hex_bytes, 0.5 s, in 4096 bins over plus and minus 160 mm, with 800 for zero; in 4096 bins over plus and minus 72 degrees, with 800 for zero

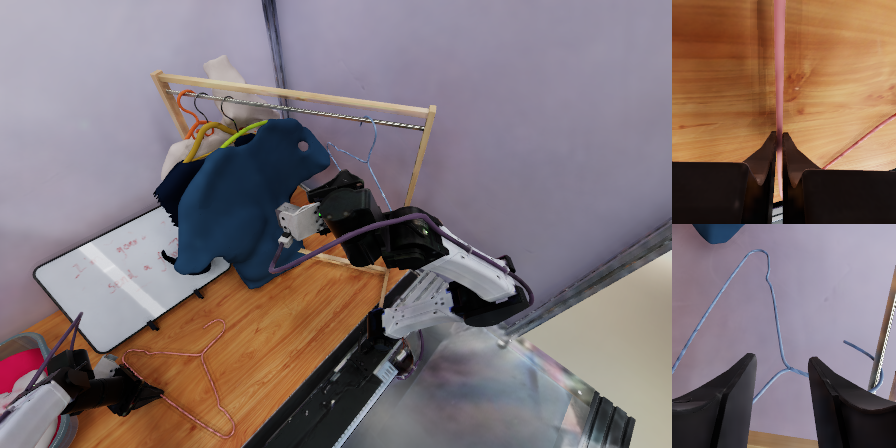R 14 367 408, -34 17 92, -7 -99 16, 40. L -468 816 98, 23 94 25, 44 -33 84, 3. Camera 834, 0 77 63, 100 0 0

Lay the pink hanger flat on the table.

76A8039508327107C58A87F18068087F6803804BB3
